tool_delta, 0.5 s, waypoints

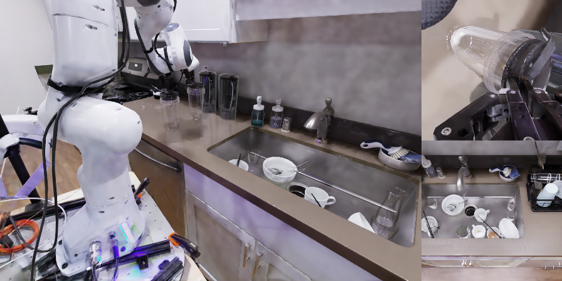R -97 235 1128, 17 78 61, 6 -62 78, 10. Camera 469, 0 46 89, 100 1 0

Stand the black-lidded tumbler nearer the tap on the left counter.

R491502526501496503490
